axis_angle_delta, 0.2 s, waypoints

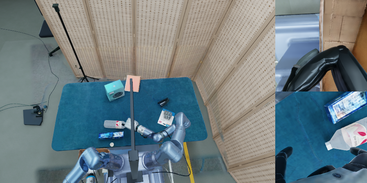R 294 20 105, 19 8 -98, 47 87 16, 105, tips 10 68 137, 5 159 139, -8 82 87, -26 81 81, -40 82 67. L 6 299 68, 2 -12 -99, 100 2 2, 3, tips 11 104 97, 31 109 128, 33 87 88, 41 86 64, 54 83 52. Camera -186 -7 1378, 55 -4 -84, -5 -100 1

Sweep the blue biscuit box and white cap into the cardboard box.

right position: -0.2 1.6 -0.3; rotation: -0.49 0.21 0.84 2.1
left position: 0.3 -1.1 -2.2; rotation: -0.86 0.05 0.50 0.2; gripper: 0.0; thumb: 0.0 0.0 0.0
